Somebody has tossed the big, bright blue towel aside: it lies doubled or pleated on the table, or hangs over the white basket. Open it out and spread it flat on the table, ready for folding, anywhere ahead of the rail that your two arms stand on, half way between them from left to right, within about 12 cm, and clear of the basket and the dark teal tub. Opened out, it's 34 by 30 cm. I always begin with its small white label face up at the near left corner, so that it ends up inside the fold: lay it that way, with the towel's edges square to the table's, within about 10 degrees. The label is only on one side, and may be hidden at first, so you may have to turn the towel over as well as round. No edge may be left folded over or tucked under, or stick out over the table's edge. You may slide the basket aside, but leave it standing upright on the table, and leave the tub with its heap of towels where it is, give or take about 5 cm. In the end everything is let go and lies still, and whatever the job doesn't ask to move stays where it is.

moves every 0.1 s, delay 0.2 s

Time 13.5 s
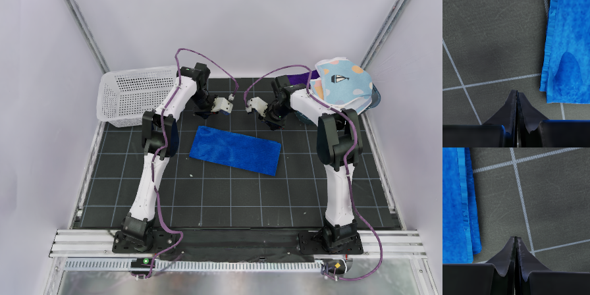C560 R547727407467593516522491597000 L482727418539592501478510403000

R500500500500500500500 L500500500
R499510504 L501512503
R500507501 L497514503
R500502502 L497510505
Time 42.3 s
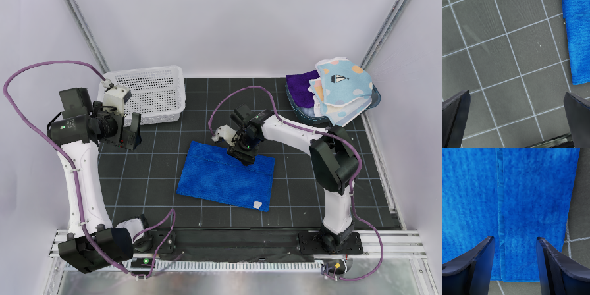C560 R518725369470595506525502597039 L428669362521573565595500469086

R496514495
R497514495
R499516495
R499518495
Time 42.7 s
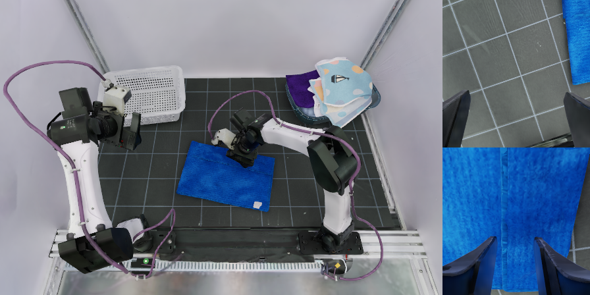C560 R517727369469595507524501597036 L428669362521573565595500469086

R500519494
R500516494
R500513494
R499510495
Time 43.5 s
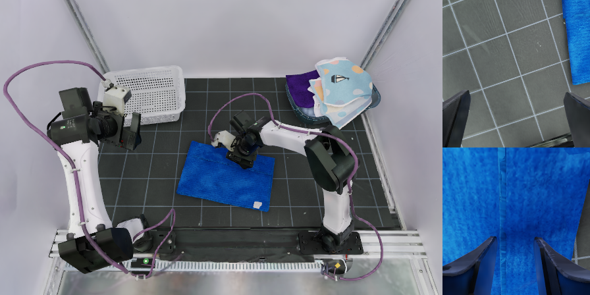C560 R517730369469595507524500597036 L428669362521573565595500469086

R500505497
R501502500
R501500502
R501499502
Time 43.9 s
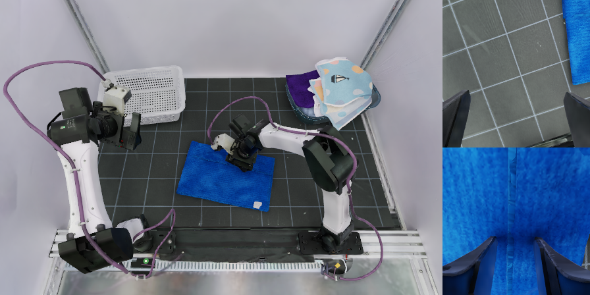C560 R517732367469595506523501597036 L428669362521573565595500469086

R501499501
hold
hold
R501499500500500500464
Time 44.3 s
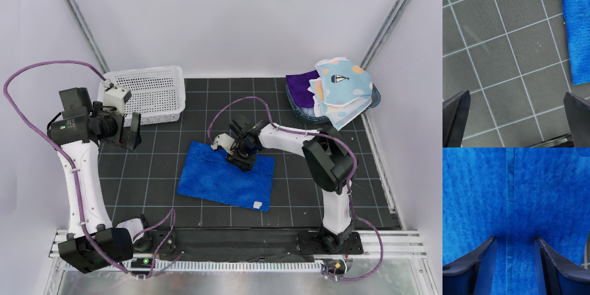C560 R517733367469595507524501597036 L428669362521573565595500469086

R500499500500500500464
R500499500500500500476
R500499500500500501492
R500499500500500501492
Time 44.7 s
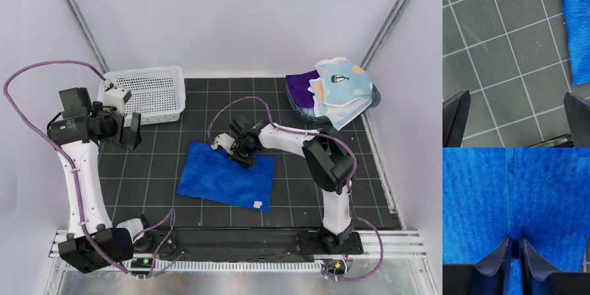C560 R517733367470595507524500597009 L428669362521573565595500469086

R500499500500500501492
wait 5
R500484503
R501469506
R503453518501499500492
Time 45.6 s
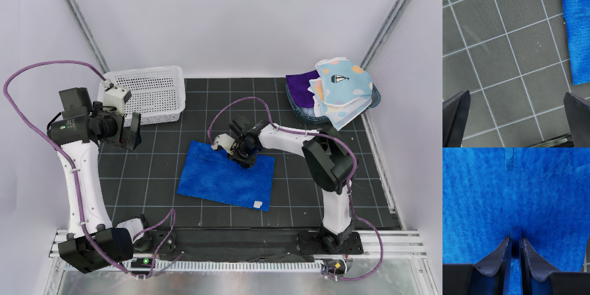C560 R517733367470595507524500597009 L428669362521573565595500469086

R505439531503499500492
R510443550505499500492
R516456561505499499492
R521484564505498497492
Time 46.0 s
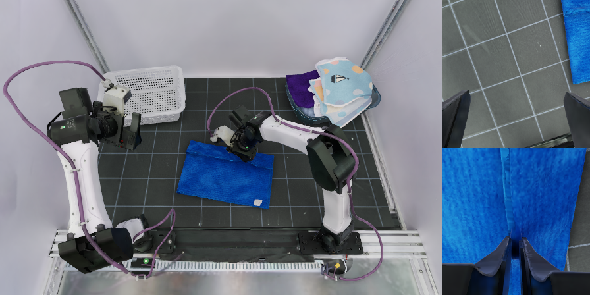C560 R517723373469595509525499597009 L428669362521573565595500469086

R522511563504497495492
R520533555503497494492
R517540554505496495492
R514544546504497496492
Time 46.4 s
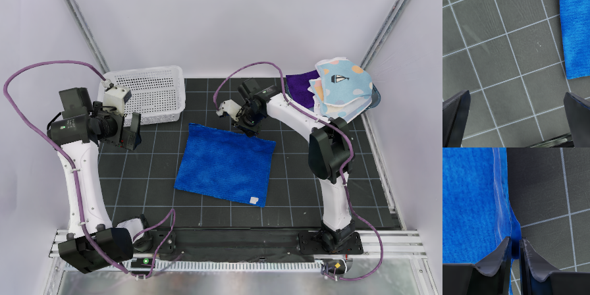C560 R522715394469593517527492596009 L428669362521573565595500469086

R512546540503498496492
R505528531504498498492
R500510524505498499492
R498496519506498500492
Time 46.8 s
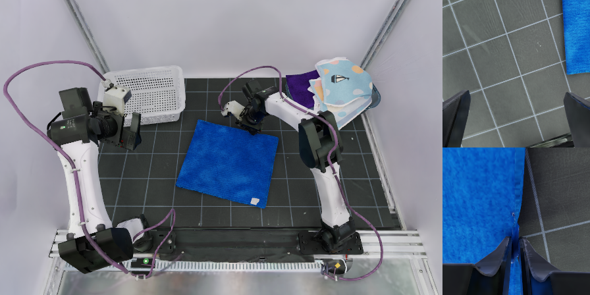C560 R527730404472595515525492596009 L428669362521573565595500469086

R498493519507498500492
R500495516505499500492
R501497514505499500492
R501498513504500500492
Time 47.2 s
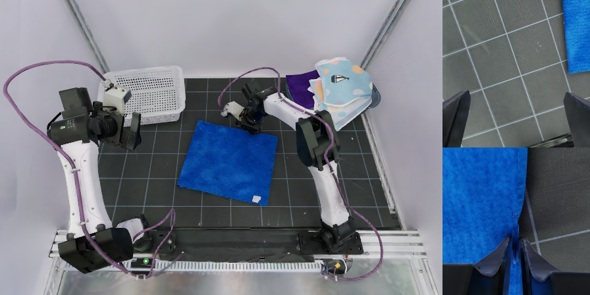C560 R526732406472595516524491597009 L428669362521573565595500469086

R502500509
R501500504
hold
hold
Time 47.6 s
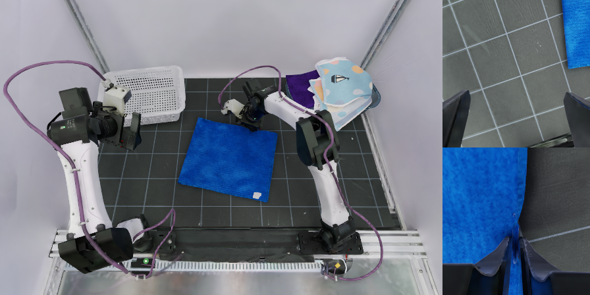C560 R527731409472594519523488596009 L428669362521573565595500469086

hold
R507500493498506500492
R514500487497513501492
R520500482496518501492
R525498476495523502492
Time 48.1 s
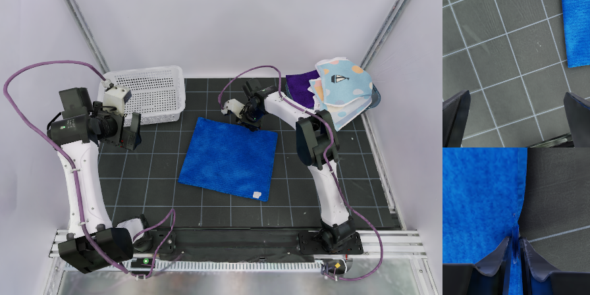C560 R527732409472594520524487596009 L428669362521573565595500469086

R526493471494524502492
R525492470493525502492
R523491469494526503492
R520491469495526503492
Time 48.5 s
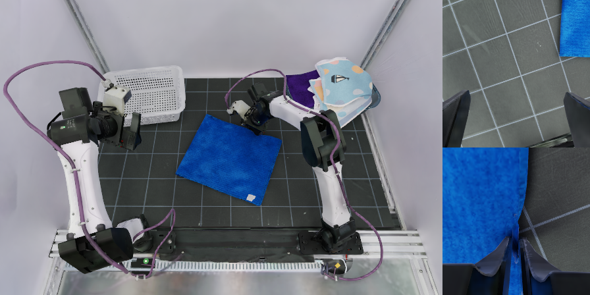C560 R533733405475594522541490591009 L428669362521573565595500469086

R518491467495526504492
R517491468495526504492
R515490470496526505492
R514490470497526505492
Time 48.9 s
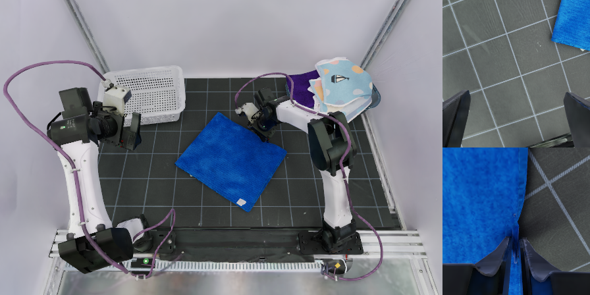C560 R539734397479595522560495580009 L428669362521573565595500469086

R511490470499526504492
R509490470500526503492
R507490470501527502492
R505490470502527502492
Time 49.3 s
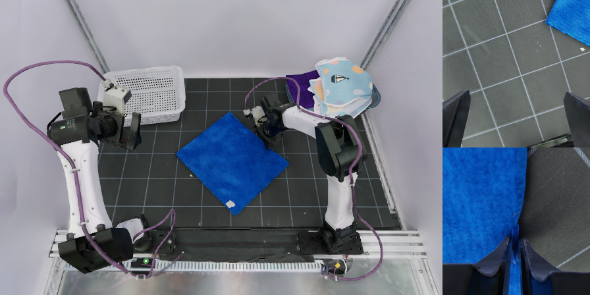C560 R542733390481596522574500567009 L428669362521573565595500469086

R503491469502526502492
R502491469502526502492
R500492469502526502492
R499493469502526501492
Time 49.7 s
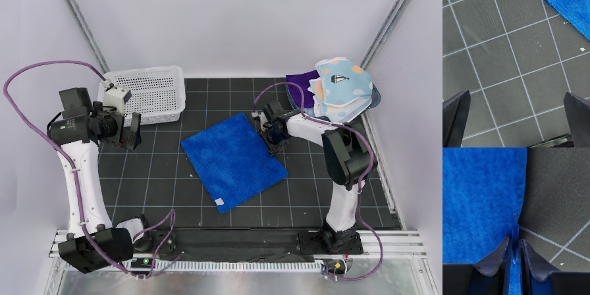C560 R545732381487596526589500546009 L428669362521573565595500469086

R498494471502525501492
R498495473502523501492
R500496477502521500492
R502496483501516500492
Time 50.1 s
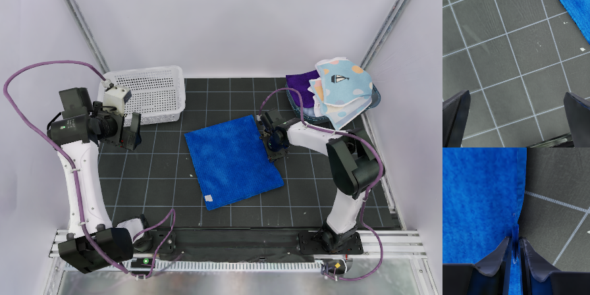C560 R545732373492596528596499528009 L428669362521573565595500469086

R502496486501514500492
R503496485501512500492
R504496482501512499492
R503496480501511499492
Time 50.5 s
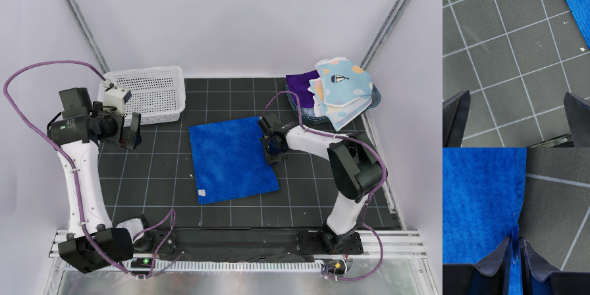C560 R543731370496595530599500514009 L428669362521573565595500469086

R503496481500511499492
R505497482500510499492
R506498484499508498492
R508498486499506498492
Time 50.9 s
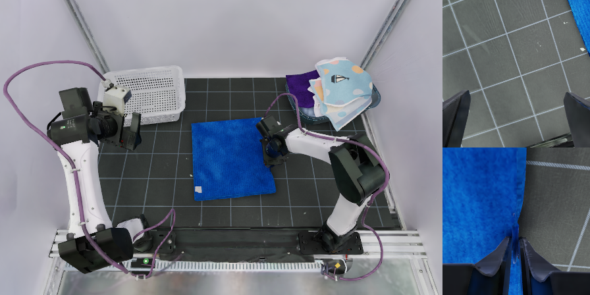C560 R542731368497595532600501507009 L428669362521573565595500469086

R508498487499504498492
R508498488499503497492
R508498488499503497492
R507498490499502498492
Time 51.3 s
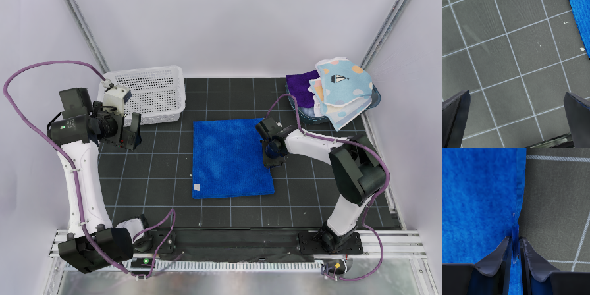C560 R542731367498595531600501503009 L428669362521573565595500469086

R505499492
R504501494
R503502496
R501502498
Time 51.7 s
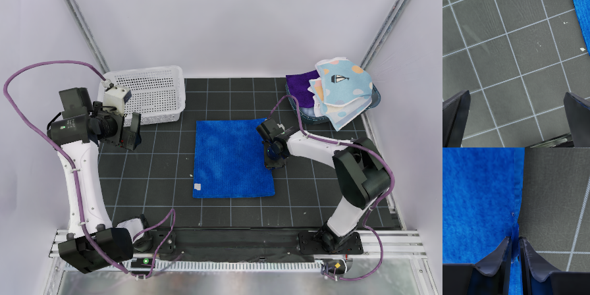C560 R544730365500595532600500500009 L428669362521573565595500469086

hold
hold
hold
R499501500500499500514
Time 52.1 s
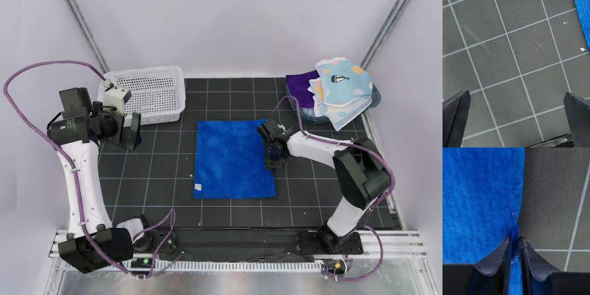C560 R544730365501595531600499500009 L428669362521573565595500469086

R499501500500499500507
R499501500500499500506
hold
hold
hold
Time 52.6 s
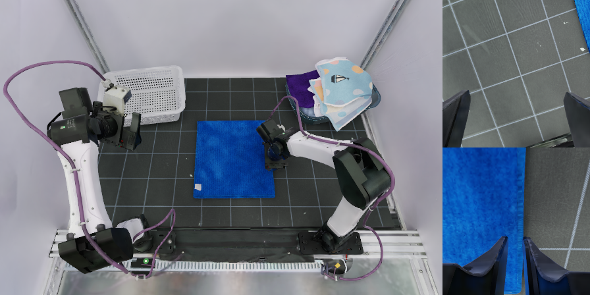C560 R544730364501595531600499500016 L428669362521573565595500469086

hold
R499501501500500500514
R499501501500500500514
R499501501500500500511
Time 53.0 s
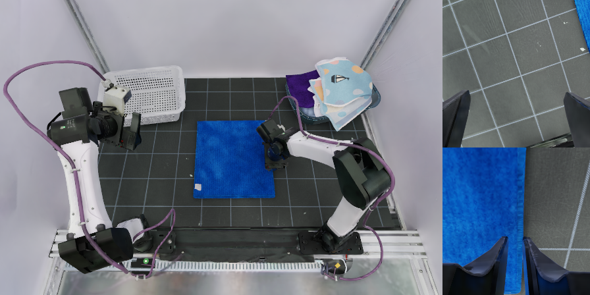C560 R544730364501595531600499500017 L428669362521573565595500469086

hold
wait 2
R500488500500500500506
R501475498500500500506
R502458496500500500509
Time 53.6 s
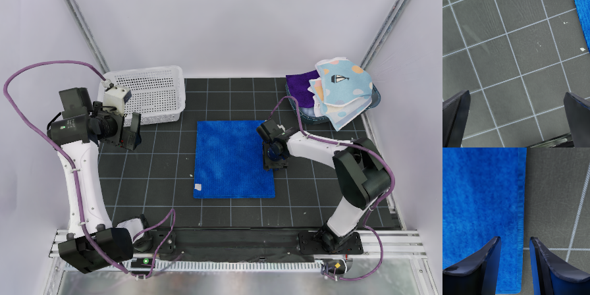C560 R544730364501595531600499500030 L428669362521573565595500469086

R501440497502500501505
R501427497503500502509
R504424494502501501506
R508429490500501500510
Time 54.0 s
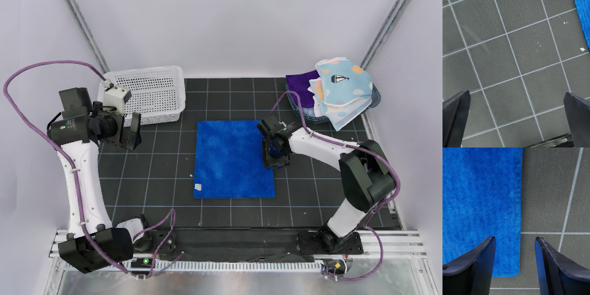C560 R544721364501595530600498501040 L428669362521573565595500469086

R510435487498501498506
R521445488498501498513
R530451492500501498510
R542456496501501498516
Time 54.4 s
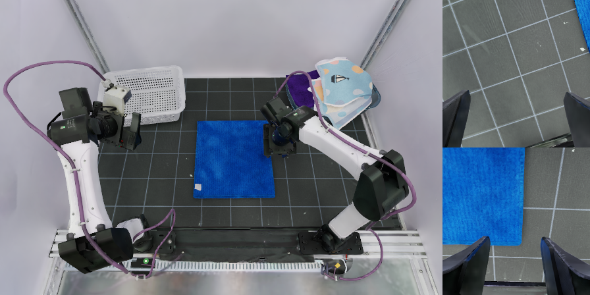C560 R544701364499594533600500501051 L428669362521573565595500469086

R548456500503501499510
R551455504504500500516
R551457505504498501510
R552458506504497502516
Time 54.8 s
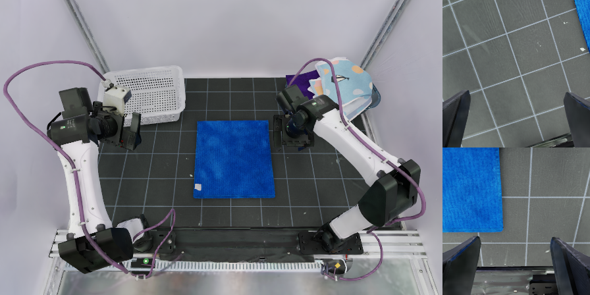C560 R553692364502594534600498499067 L428669362521573565595500469086

R553461506504496502510
R535471502503495502507
R516480498502494502500
R500487495501494502500
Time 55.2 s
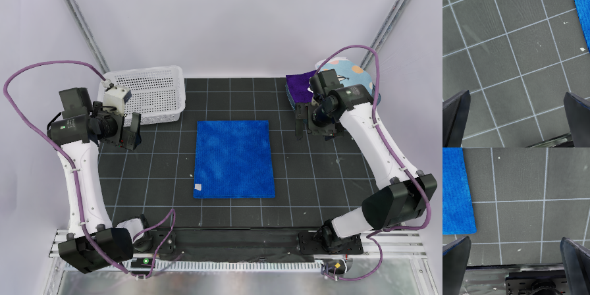C560 R572680368504593538600497495085 L428669362521573565595500469086

R495489495501495503500
R495489497502497503500
R496489498503498504500
R497490499503499503500
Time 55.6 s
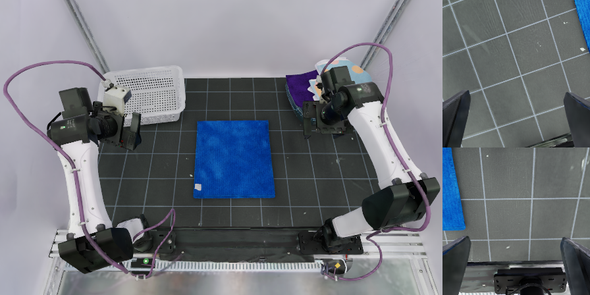C560 R575679368504593537600496499085 L428669362521573565595500469086

R498492498502499502500
R499495499
hold
hold
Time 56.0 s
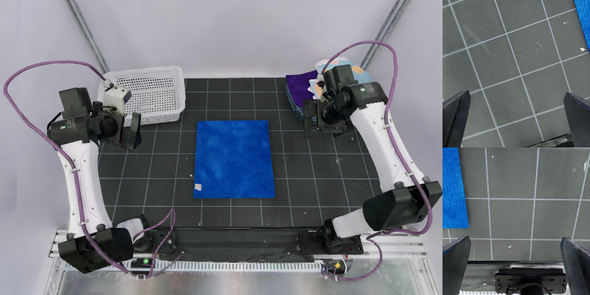C560 R575677368501592539600498500085 L428669362521573565595500469086

R501502500
hold
hold
hold
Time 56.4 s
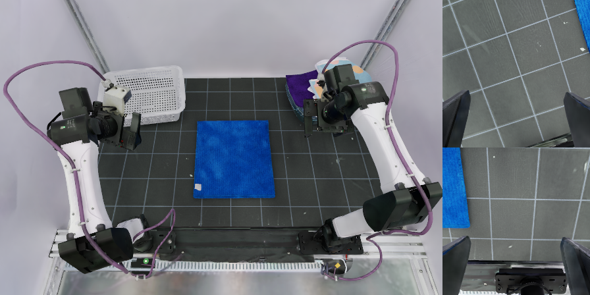C560 R574676367501592539600499501085 L428669362521573565595500469086

hold
hold
hold
hold
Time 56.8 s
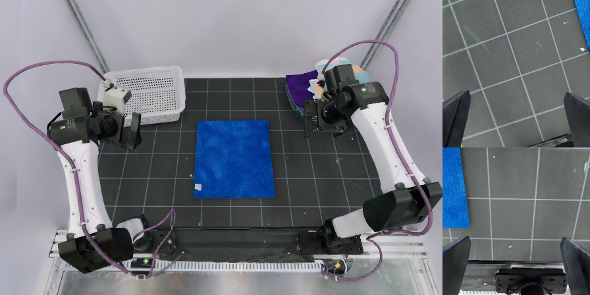C560 R574676367501592539600499501085 L428669362521573565595500469086

hold
hold
hold
hold
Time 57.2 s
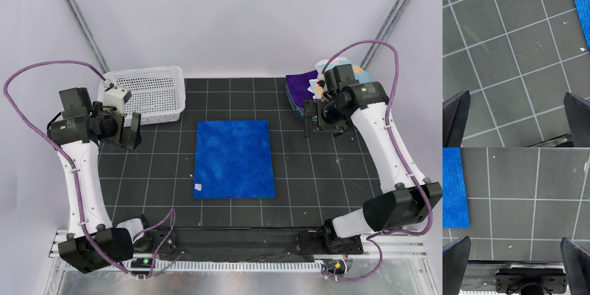C560 R574676367501592539600499501085 L428669362521573565595500469086

done
